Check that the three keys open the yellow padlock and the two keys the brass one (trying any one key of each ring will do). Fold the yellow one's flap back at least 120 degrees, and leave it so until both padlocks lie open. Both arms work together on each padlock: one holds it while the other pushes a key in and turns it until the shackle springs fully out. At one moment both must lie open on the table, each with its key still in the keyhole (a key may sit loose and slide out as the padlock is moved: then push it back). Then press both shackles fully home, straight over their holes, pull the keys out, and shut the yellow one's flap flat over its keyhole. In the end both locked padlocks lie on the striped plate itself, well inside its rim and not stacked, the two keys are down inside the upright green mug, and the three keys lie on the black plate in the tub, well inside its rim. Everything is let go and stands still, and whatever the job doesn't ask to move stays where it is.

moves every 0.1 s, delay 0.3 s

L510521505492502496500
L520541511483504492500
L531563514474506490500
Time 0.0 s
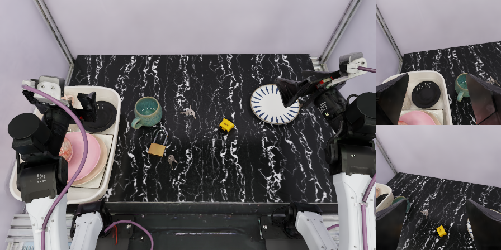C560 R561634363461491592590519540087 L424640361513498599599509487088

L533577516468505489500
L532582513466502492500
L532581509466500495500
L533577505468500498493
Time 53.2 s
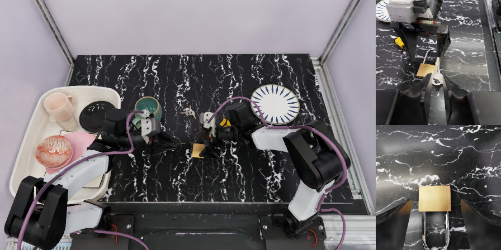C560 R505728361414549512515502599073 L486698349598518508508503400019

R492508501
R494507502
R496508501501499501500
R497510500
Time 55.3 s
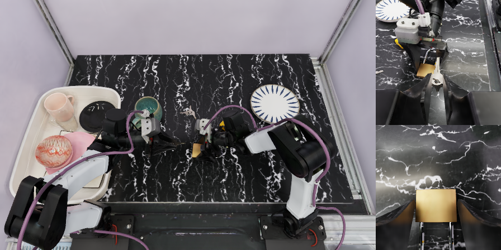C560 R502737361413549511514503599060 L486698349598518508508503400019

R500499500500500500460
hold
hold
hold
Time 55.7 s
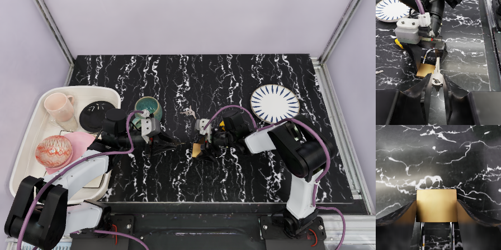C560 R502737361413549511514503599057 L486698349598518508508503400019

hold
R500488500 L494502505499500502490
R500477500 L489503509498499504490
R500466500 L489505514497499505490
R499456502 L491502520497499506490
R496444505504497504490 L503500517499500504490
R494435506506494507490 L512500512
R494434501506490509490 L511498507
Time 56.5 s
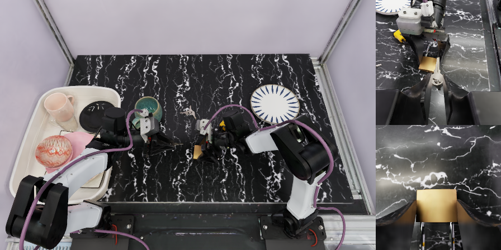C560 R503736358415551508514507599057 L483700350597522509509500400019

R496437496505488511490 L509495508
R497448494504489510490 L504492511504498500490
R499453494503490510490 L503491512504497499490
R498456495503490510490 L503491511504497499490
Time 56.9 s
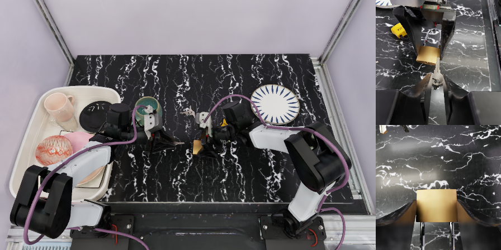C560 R502724358413550505510506599057 L485702352597525506507496400019

R497456497504491510490 L503491511504498499490
R497455499505492510490 L503492509504498499490
R497459500506493510490 L503493507503499500490
R497461500506494510490 L502496504
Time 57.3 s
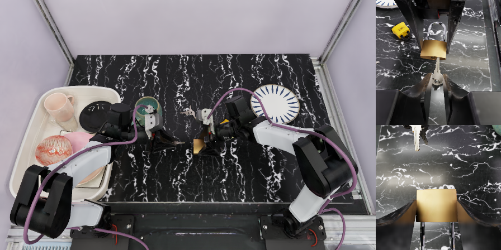C560 R502717355411546498502509600057 L485702352597525507508497400019

R497463501506494509490 L501498502
R497463501506495509490
R497461502506495509490 L499502499
R497460501506495510490 L499502499
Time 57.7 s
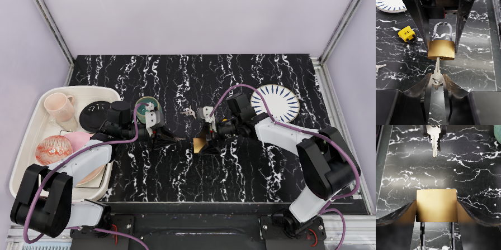C560 R502713354410544494497509600057 L486700354597524509509500400019

R497462502506495509490 L499501498
R497466503506496509490 L499501498
R497469503506497508490 L499501499
R498471504506497508490 L499501499
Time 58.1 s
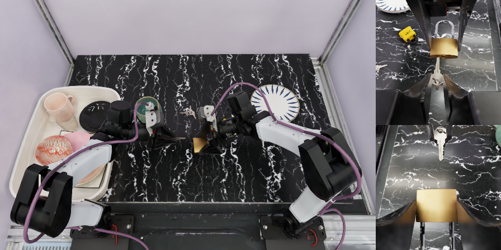C560 R502711353410542491495509599057 L486700355597524509510500400019

R498471504506497508490 L499501498
R498471504506497508490 L500501499
R497473504505498507490
R497481502504498505490
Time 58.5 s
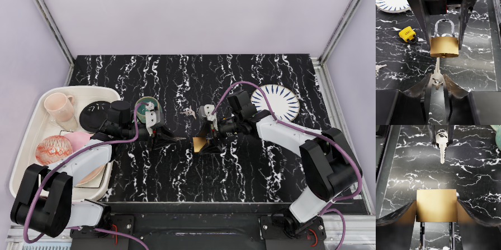C560 R502709353409541490493509599057 L486700355597524509510500400019

R498492500502499502490
hold
R500504501
R500504501
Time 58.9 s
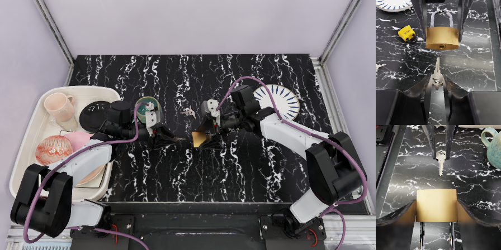C560 R502702354407535490491503600057 L486700354596525509510500400019

R500504501
R500504501
R500504501
R500504501
R500504501
R500504502
R500504502
R501504502
R500504502
R500504501
R500503501
R500503501
R501503500
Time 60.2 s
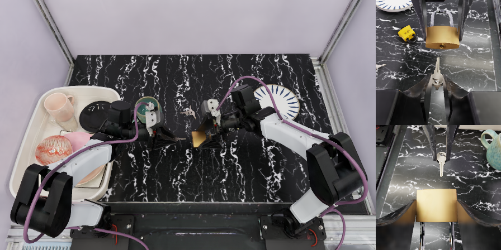C560 R502702354407535491491503600057 L486700354596525509510500400019

R500502500
hold
hold
hold
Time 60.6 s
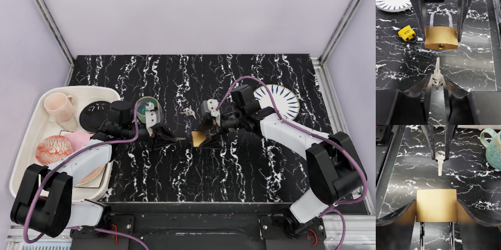C560 R502702355407536491491503600057 L486700354596525509510500400019

L503500500
L507500500500500502490
L506500500
L507500501501499503490
L506502502500498504490
L505504501500498504490
L506504502500498504490
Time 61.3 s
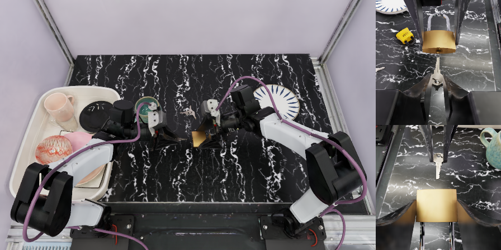C560 R502702355407536491491503600057 L488700354597525507508501400019

L505505502500497504490
L505505502499497504490
L502504502499497503490
L500503503499497503490
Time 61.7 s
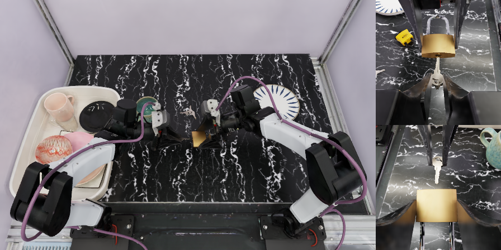C560 R502702355407536491491503600057 L490699354596527507507502400019

L498503503499497502490
L499503502
L499503502
L499503501
